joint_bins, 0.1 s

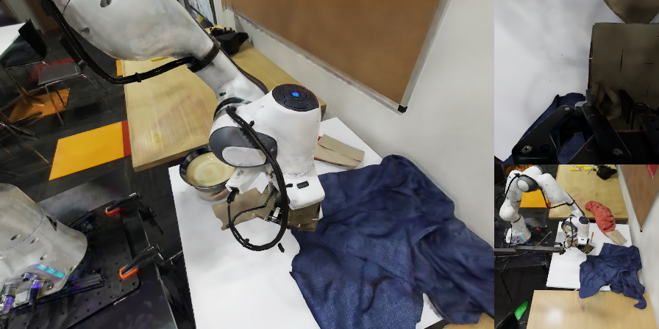R joints -12 28 -12 -122 16 147 21, 514 -232 146, -1 6 -100, 86 51 2, 32. Camera 299 -502 683, 32 63 -71, 85 -52 -9

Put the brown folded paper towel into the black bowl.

133 121 131 118 134 130 138 1
